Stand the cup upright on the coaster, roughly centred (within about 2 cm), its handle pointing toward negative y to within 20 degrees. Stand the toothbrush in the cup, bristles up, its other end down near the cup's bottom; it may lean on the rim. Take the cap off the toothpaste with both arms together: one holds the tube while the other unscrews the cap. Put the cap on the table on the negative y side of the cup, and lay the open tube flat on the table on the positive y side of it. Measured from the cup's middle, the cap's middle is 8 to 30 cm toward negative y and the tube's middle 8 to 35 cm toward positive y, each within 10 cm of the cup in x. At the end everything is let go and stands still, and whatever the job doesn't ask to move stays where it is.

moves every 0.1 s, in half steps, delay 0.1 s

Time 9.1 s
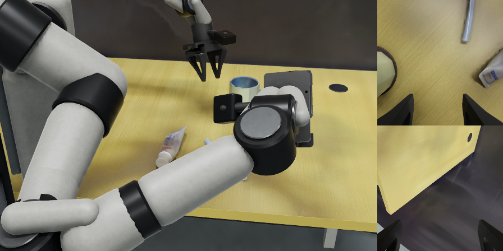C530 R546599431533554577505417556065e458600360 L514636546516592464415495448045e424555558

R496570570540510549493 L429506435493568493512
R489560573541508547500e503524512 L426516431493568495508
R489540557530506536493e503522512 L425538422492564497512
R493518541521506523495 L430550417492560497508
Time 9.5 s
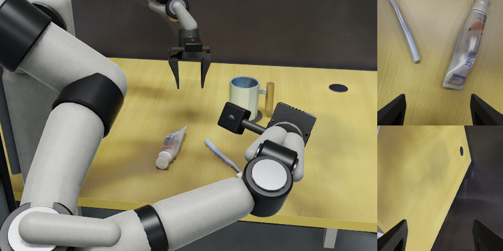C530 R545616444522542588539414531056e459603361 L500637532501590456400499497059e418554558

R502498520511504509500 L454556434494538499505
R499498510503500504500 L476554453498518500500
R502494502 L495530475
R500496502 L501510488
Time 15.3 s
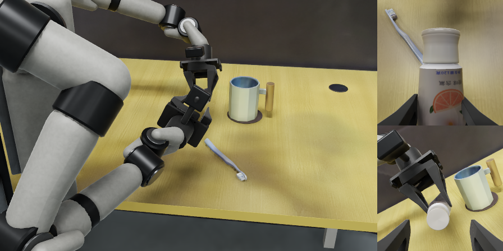C530 R506631507535492593585544472052e440628389 L510645533501573432402514514035e429574557

L502492496
R502504498 L502494498
R502504498 L502496498
R502504498
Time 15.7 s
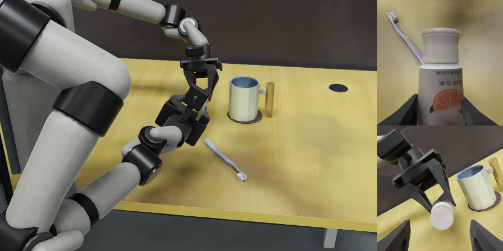C530 R505631507535492593585545472052e440628389 L510644532501573431402515514035e429574557

hold
hold
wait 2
R502508520497498494500
R505518541493496489500
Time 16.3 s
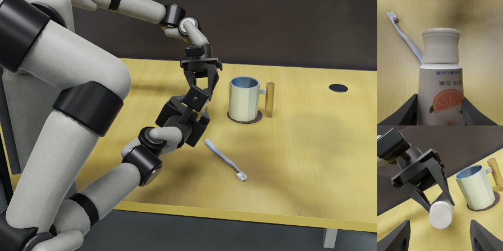C530 R506632508535492593585545472052e441628390 L510644533501573432402515514035e429574557

R507520557492494487500
R511516562494492487500
R508510553497494492500
R505504543501496494500
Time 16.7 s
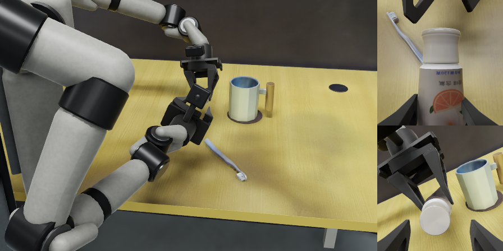C530 R508637518533495594588538471052e445631398 L510644533501573432402515514035e429574557

R502500534
R501500528
R498496516500498498460
R495496507500498498460
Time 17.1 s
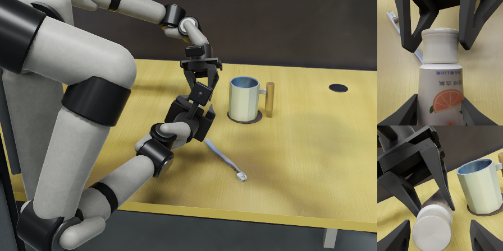C530 R509639523532494594589537472045e447632403 L510644533501573431402515514035e429574557

R498498502498498498462
R500500500498500498471
R500498500498500498471
R502500500498500498471
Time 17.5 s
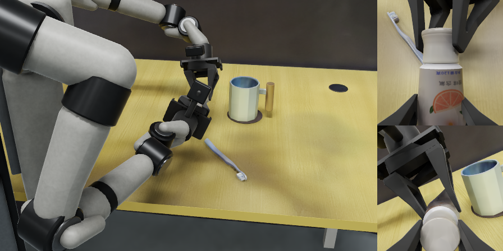C530 R508638524531493595589537473030e447632404 L510644533501573432402515514035e429574557

R500500500496494479490
R500500500493490461490
R500498500486482432490
R498498500483476411490
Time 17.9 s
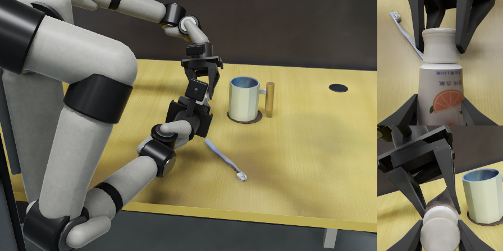C530 R508637525528492596594525475030e449632403 L511643533502573432402516514035e429573557

R498500498482474403490
R500502498479474405490
R500502498479474405490
R502500498480474403490
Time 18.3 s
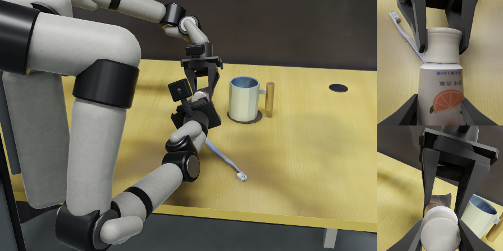C530 R507638525503495600587451494030e464629400 L510643533502573432402516514035e429573557

R502500498482474403490e548484504
R502500498481474405490e539486507
R504502497481476407490
R504504497479476405490
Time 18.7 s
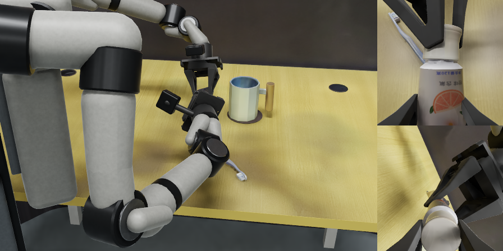C530 R506638524488510599542410514030e474625400 L510643533502573431402516514035e429574557

R507500495481478405490 L502498496
R507500495483478407490 L500498496
R505498493486484432490e516488498 L500498496
R505498493490488452490e508494499
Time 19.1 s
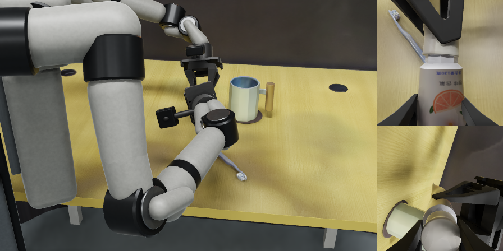C530 R506639523486535593468410529030e482620400 L510644533502573432402515514035e429574557

R504496497497496477490
R504498500499500492490
hold
hold
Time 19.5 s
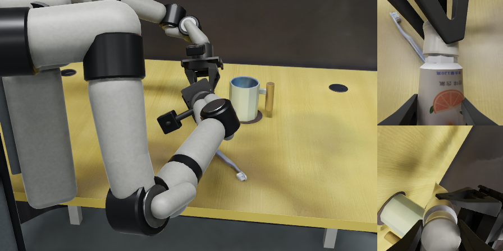C530 R507639523488539591454417530030e483620400 L511643533502573431402516514035e429574557

hold
R498494482
R494490463
R517494474500514518490
R537508492497526538490
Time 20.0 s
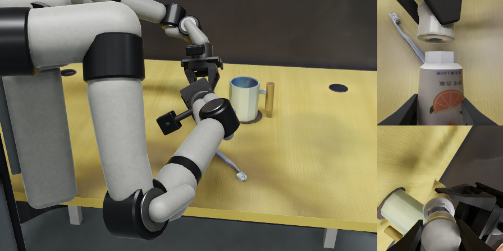C530 R507637519490539591454417530030e482619397 L510643533502573431402516515035e429574557

R557520511496538550490 L495508507506500503490
R564520522497542556490 L488516513510504503490
R565520526497542558490 L479526522515508506490
R565518528497542558490 L472530529519510506490
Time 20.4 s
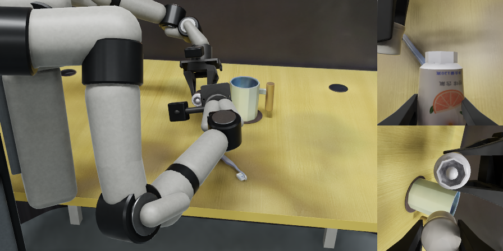C530 R517639520499539592487409539030e479621398 L509644533500574433402515516035e429574557

R567518528497544558490e468532561 L466540534523512509490
R565518528497542558490e467530569 L463544538527516509490
R563518530499542558490 L468546534523514507490
R563516530499542558490 L475544525517510506490
